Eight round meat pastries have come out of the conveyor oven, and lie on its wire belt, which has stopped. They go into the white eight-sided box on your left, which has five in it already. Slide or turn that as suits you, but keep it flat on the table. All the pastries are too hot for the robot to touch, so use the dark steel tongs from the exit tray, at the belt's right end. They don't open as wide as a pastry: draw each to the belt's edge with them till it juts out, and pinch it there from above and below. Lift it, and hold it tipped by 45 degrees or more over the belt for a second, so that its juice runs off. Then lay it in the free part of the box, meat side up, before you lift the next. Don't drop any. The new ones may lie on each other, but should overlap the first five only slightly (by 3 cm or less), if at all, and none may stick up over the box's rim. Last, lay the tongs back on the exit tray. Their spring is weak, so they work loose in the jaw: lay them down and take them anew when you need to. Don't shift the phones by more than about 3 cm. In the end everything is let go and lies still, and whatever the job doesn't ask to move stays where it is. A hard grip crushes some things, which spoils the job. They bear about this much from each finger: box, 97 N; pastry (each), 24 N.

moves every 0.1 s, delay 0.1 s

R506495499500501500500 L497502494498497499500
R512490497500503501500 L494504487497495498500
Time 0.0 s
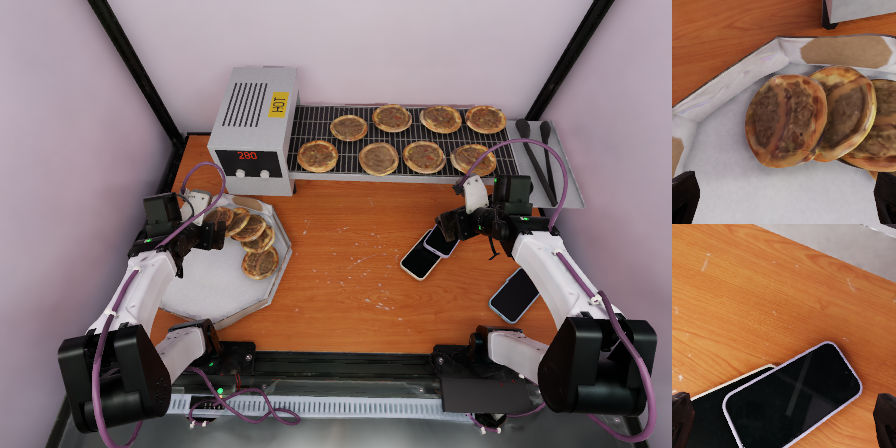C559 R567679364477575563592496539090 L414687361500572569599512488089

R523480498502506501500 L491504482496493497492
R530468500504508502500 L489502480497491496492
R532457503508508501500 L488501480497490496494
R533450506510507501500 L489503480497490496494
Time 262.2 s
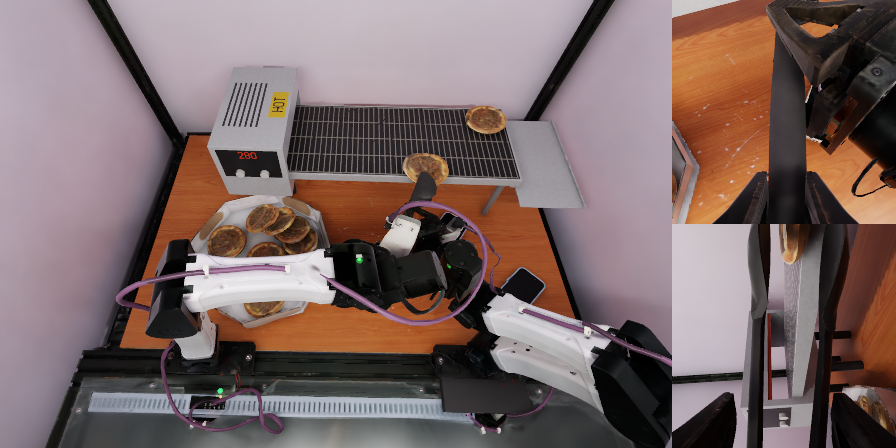C559 R534661356462508592500600492046 L526659326530567568592498461018

R501494499503499502500 L503501499
R500493499503500502500 L502498500
R500494500
R499496499
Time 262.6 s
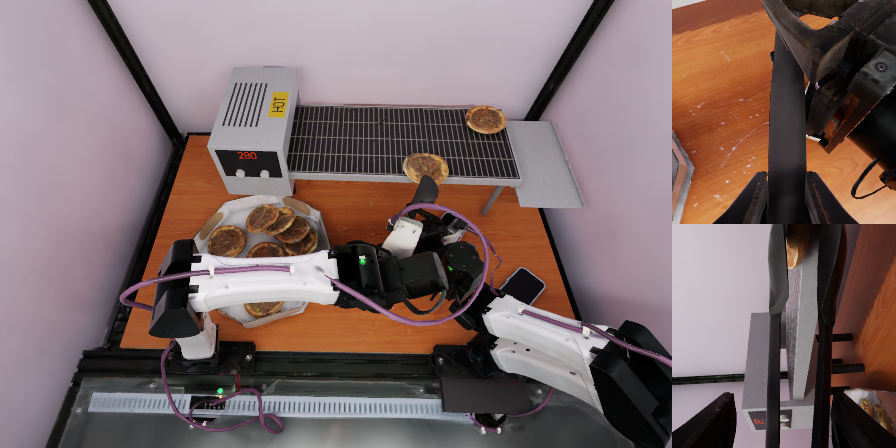C559 R535660356463506593499600494046 L527661326531568567592497461018

hold
hold
hold
hold
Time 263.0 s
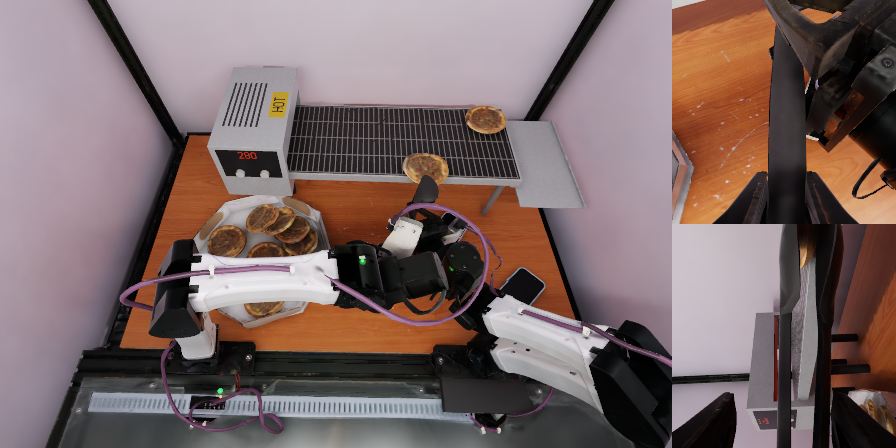C559 R535660356463504593499600495046 L527661326531568567592497461018

hold
R500501500500500500495
R500501500500500500495
R500501500500500500490
R500500500500500500490
R500499500500500500490
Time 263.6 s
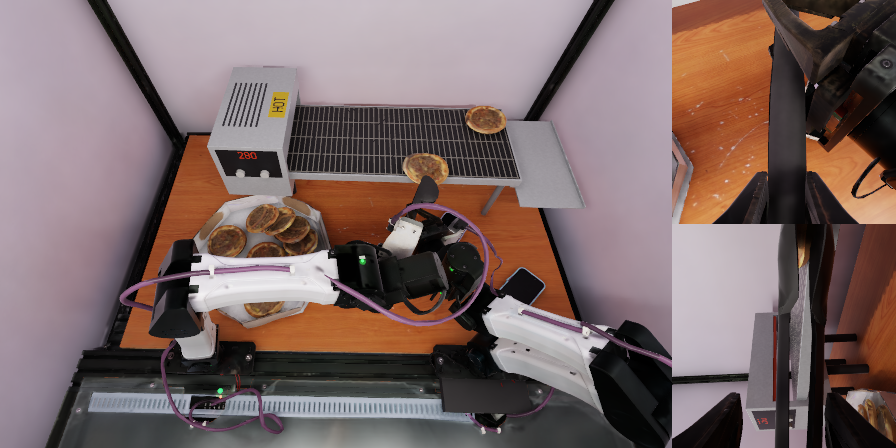C559 R535660356463505593499600495037 L527661326531568567592497460018

R500499500500500500490
R500499500500500500490
R500499500500500500490
R500497500500500501490
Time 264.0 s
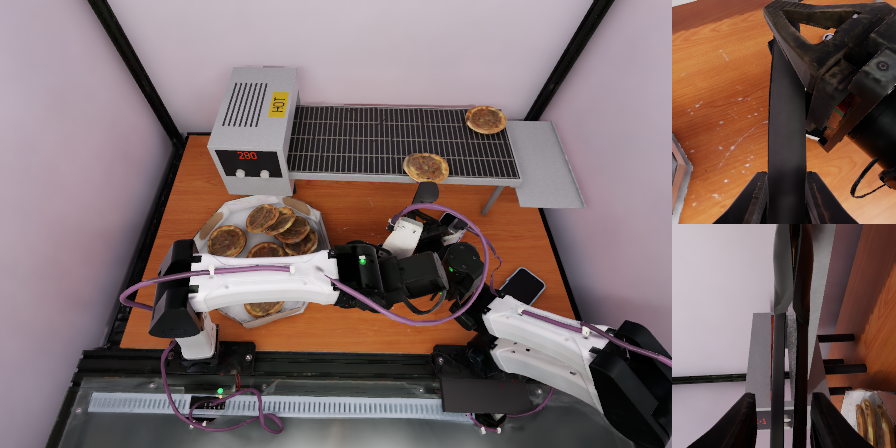C559 R535661356463506593499600494024 L527661326531568567592497460018

R500496500501500501490
R499495501501500501492
R499495501501500501493
R499495501501500501494
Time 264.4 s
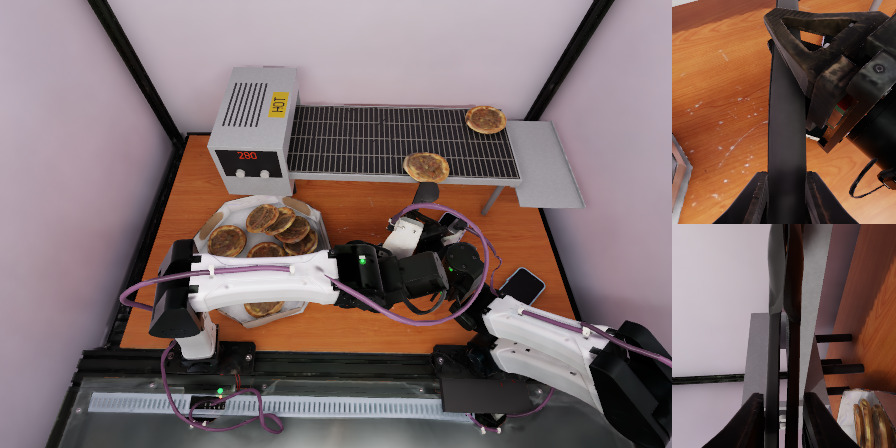C559 R535661356463506593500600493017 L527661326531568566592497460018

R500496501501500501495
R499496501501500501505
R499496501 L496497497501499500514
R499497500 L493494494501498501506
R500494501499498498500 L489483487501503502524
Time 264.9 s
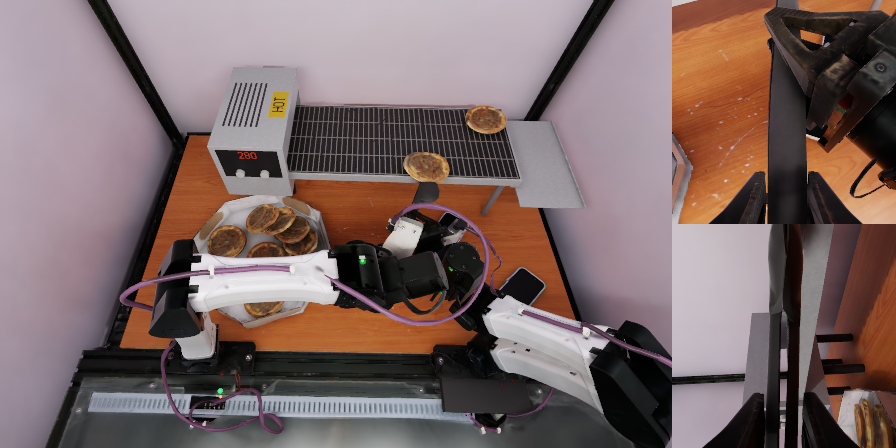C559 R535660356463505593499600494017 L527661326531568566592497460024

R501494502495497495500 L485470481502507503516
R500496502494497493500 L487468481502508502513
R502488505493496490500 L480455477503514502506
R502487506491494486500 L475448475503519502506
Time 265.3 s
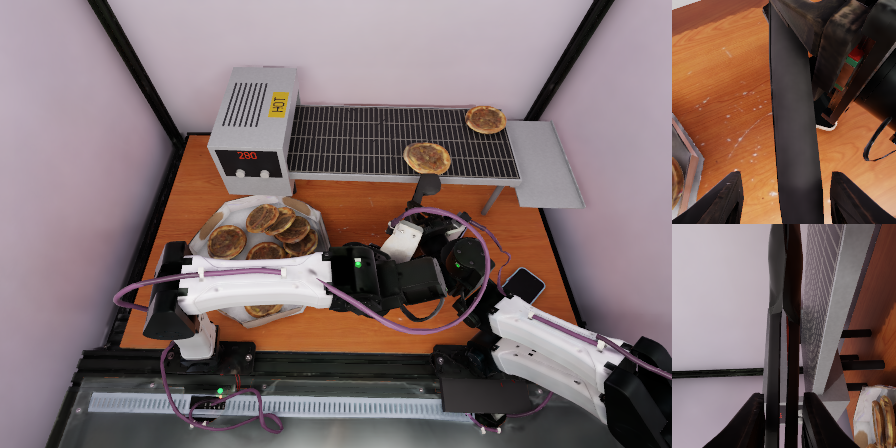C559 R535653356460501592497600497017 L525657322531569565590501456044

R501491505490491481500 L468458474503522506505
R497496502490489479500 L466469475503524508500
R492510500488486475500 L461489479503525513500
R489521499485484472500 L456509481502526518500
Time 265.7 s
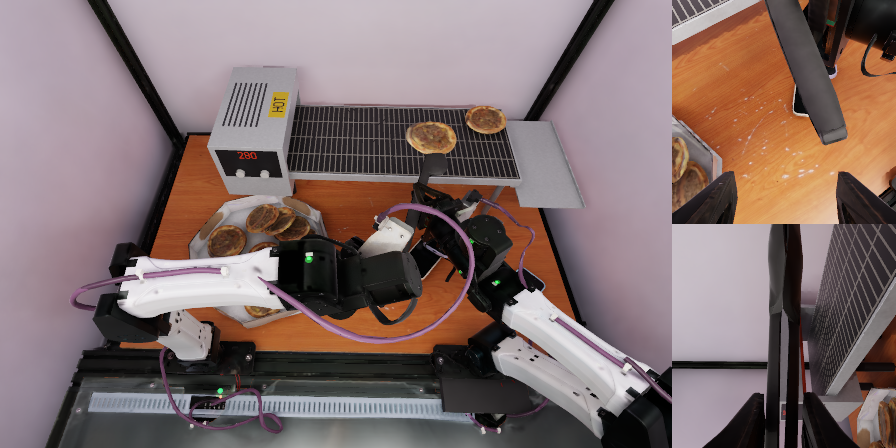C559 R536641358455505589506600497017 L516643316542568560580503440050

R492525499486488477500 L466517486502520516500
R493522499487488478500 L467519486501520516500
R493519498488487478500 L465518485501521516500
R496517500489490481500 L471517488501517513500
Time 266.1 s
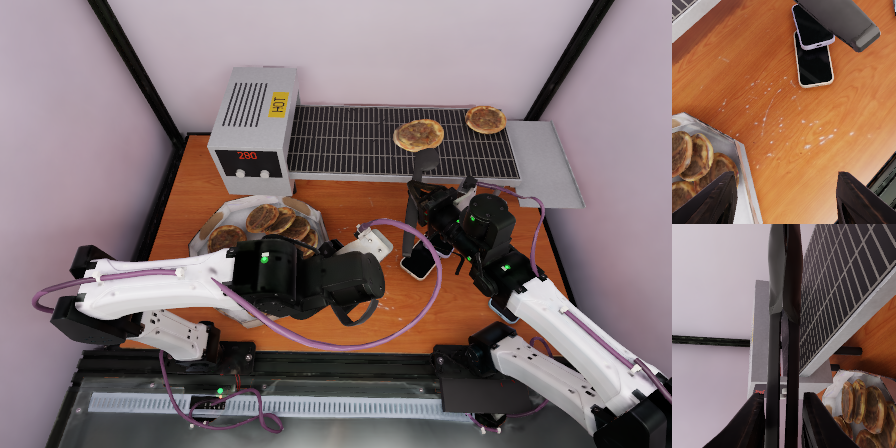C559 R533642359447520583524597492017 L506646312543574552566514426050

R496511500490489480500 L466515487501519514500
R495511499490488479500 L464515487501520514500
R495509501489486476500 L456521485501523518500
R495507502489485475500 L452522483501525519500
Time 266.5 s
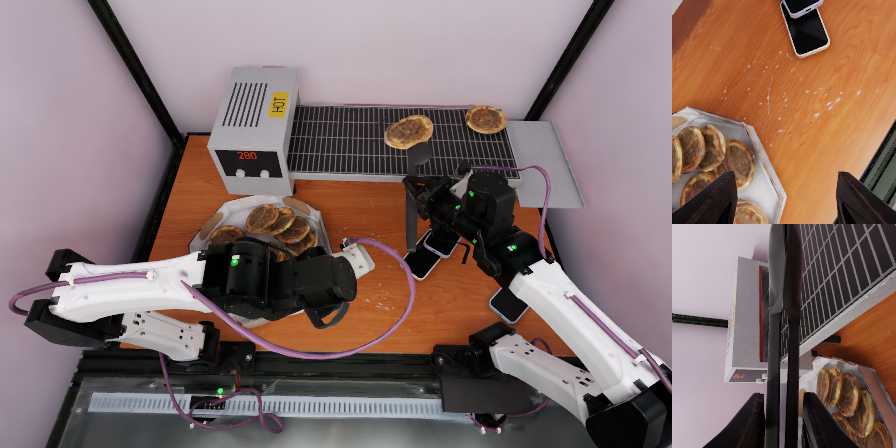C559 R531639360443532576539591491017 L496648309543578545550521416050

R496508500488485474500 L451521483501526519500
R496509499487485474500 L451523484501526520500
R497510498486484474500 L451524484501526521500
R498511497486484473500 L450525484501526521500
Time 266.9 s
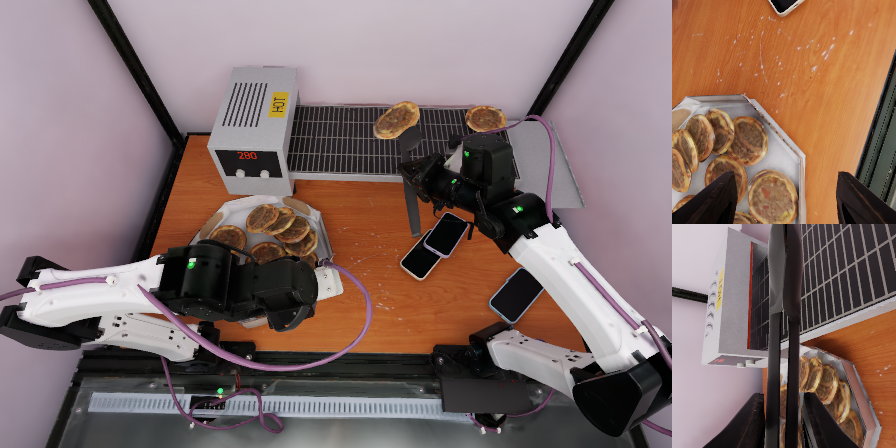C559 R527634363442546567557582494017 L482652305540584537526528408050

R499511496485485474500 L452525485501525521500
R500513494485486475500 L455523486501523520500
R502515491486488479500 L463520488501520517500
R502516490487489481500 L469519490500517515500
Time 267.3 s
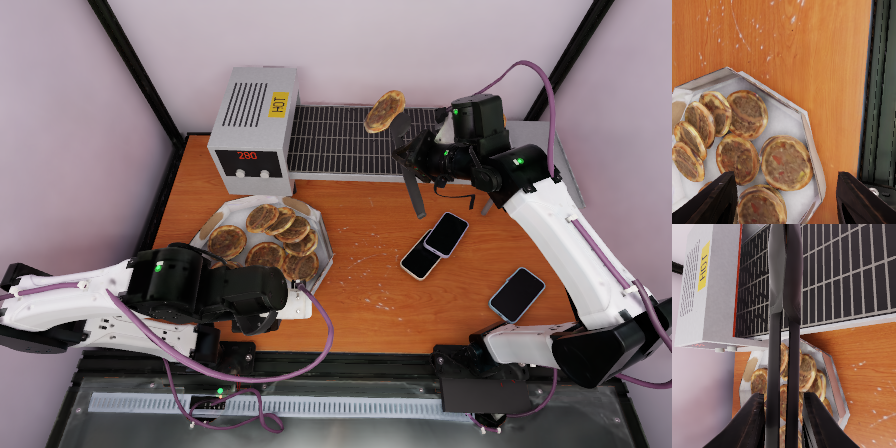C559 R525629367444560557572569498017 L469655302534589530501532405050

R502516490488491484500 L473518491500514513500
R501513491489492486500 L477517491500512512500
R500512492490493488500 L480515492500510510500
R501513491490494489500 L483514493500509509500
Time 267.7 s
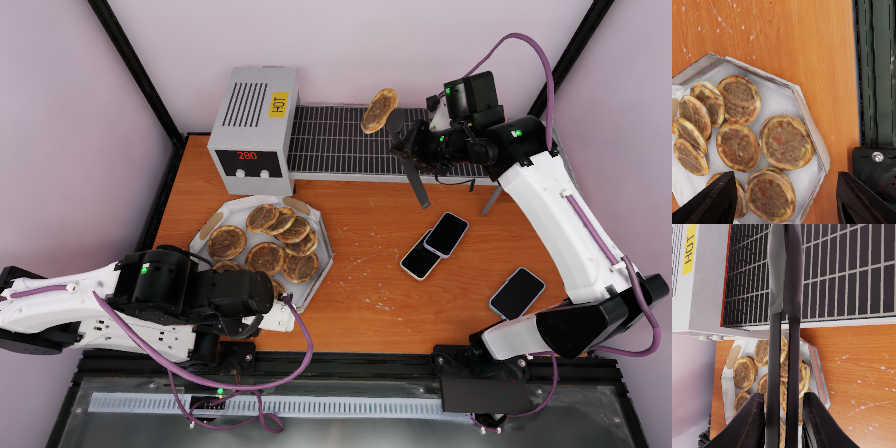C559 R525628368447568551579561501017 L462657301530592527487532406050

R501514490491495490500 L486513495499507508500
R501514491491496491500 L489511495499506506500
R501513492492497493500 L490511496499505506500
R500511494493498493500 L491511496500504505500
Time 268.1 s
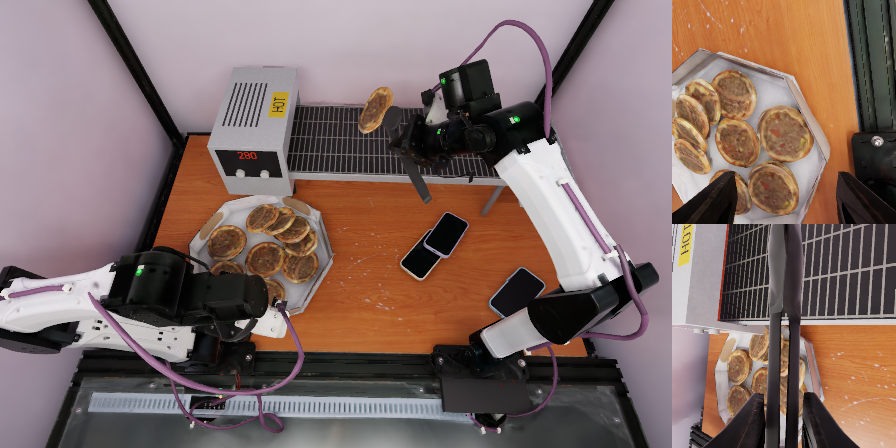C559 R524627369448571548582557503017 L459658300528593526481532407050

R501511494493498494500 L491511497500504505500
R501513493493498494500 L493510497499503505500
R502515492493499494500 L494509497499502504500
R503516491493499494500 L495509497499502504500
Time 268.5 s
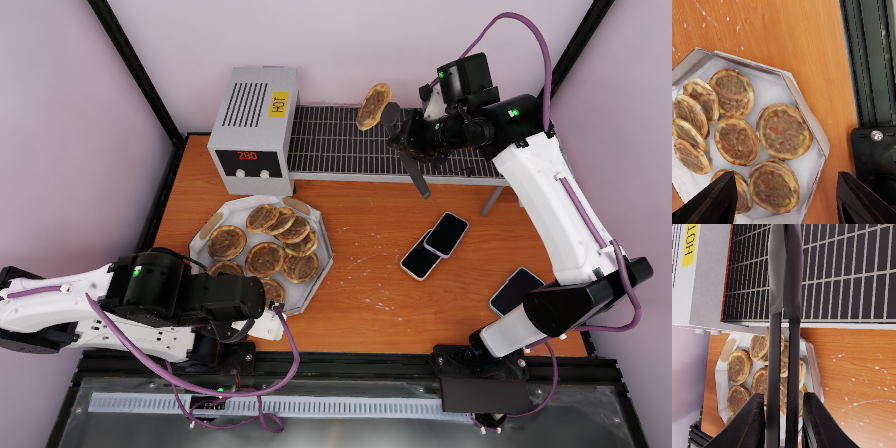C559 R523626370448571548582557504017 L458659300527593525479532408050

R503516491493499495500 L495508497499502503500
R503516492493499495500 L496508498500501503500
R502515492493499495500 L498505498
R502512494494499496500 L499502499
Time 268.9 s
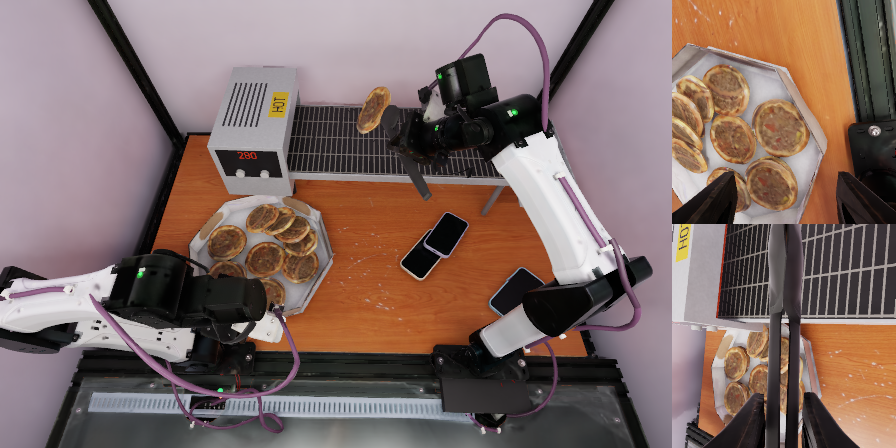C559 R523627369449572546583556504017 L457660299525594525477531408050

R502507495496500497500
R502501497
R501498499
R500497500
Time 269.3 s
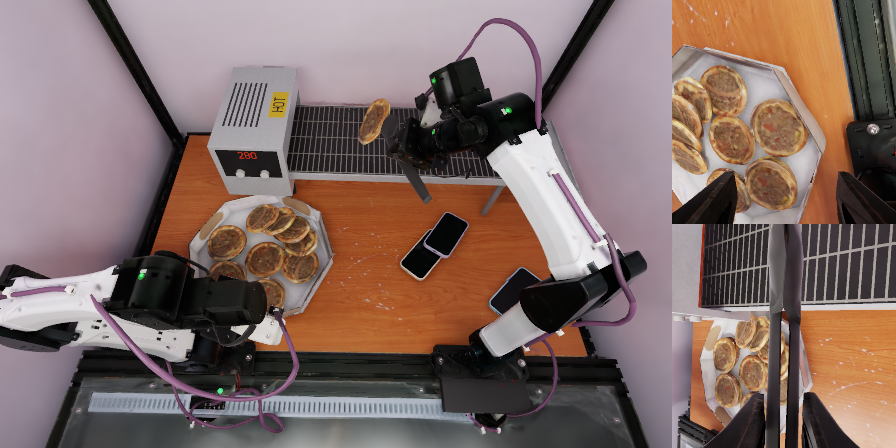C559 R524630367452577542585552501017 L457661299524594524475530408050

R500497500
R500497500
R500498500
R499497500
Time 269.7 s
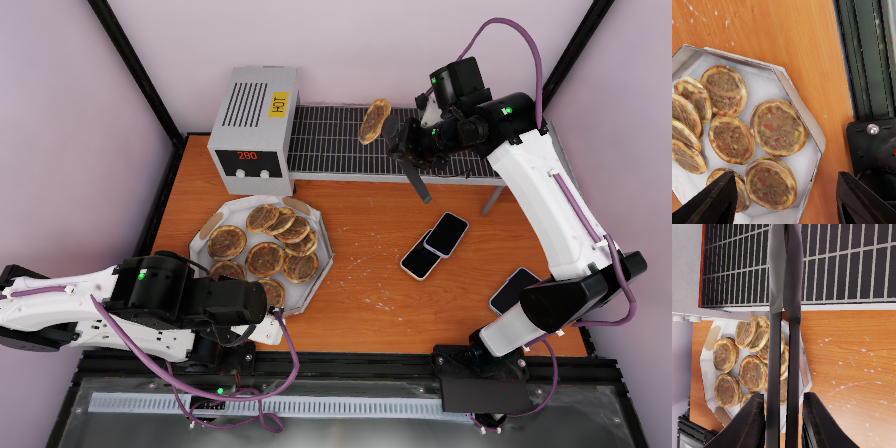C559 R524630367452577542585552501017 L457661299524594524476530408050

R500498500
R500498500
R500498501
R500498501
R489498489500495506500 L506497499498501499500
R478499478499491512500 L511494497496501499500
R476500476498490513500 L513493497496502499500
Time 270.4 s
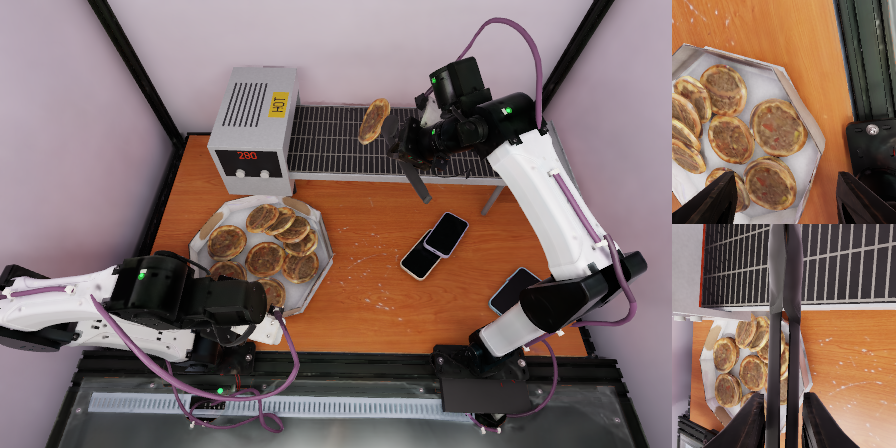C559 R523630367451577541585553502017 L457661299524594524476530408050

R472504469495488515500 L518488497495502497500
R470505469494487515500 L522484497495503495500
R467513466492486516500 L526481497495503494500
R466515462490485516500 L528481497495503493500
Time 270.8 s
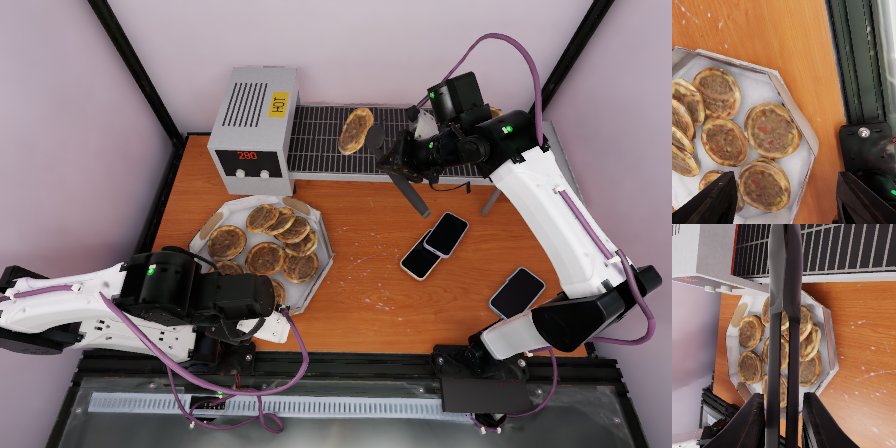C559 R516630358439571534578562510017 L459660298523595520477525406050

R466516462489485516500 L531481498495503493500
R467515463489485517500 L532481499495503492500
R467518464488485516500 L533480500494504492500
R468521465486485516500 L533480500494504491500
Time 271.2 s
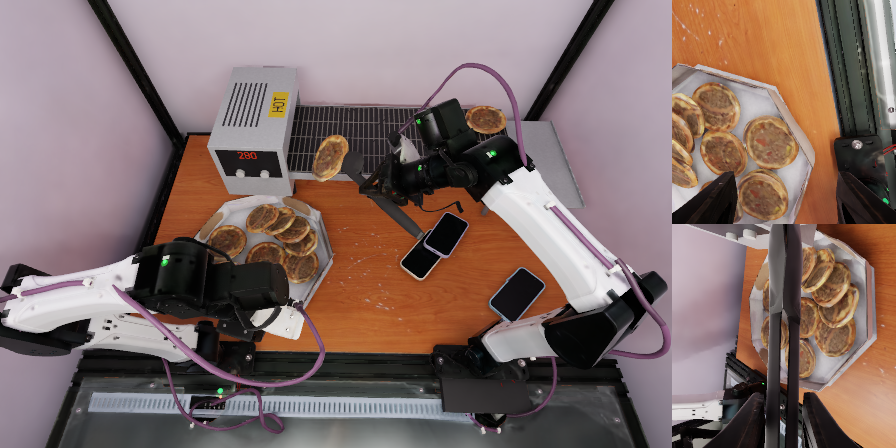C559 R507636347427566519568572514017 L465657297523596515477520405050

R468522466485486515500 L534480501494504491500
R469524467484486514500 L534480500495504490500
R470525468483487514500 L535481501495505490500
R471525469483487514500 L536481502495505490500
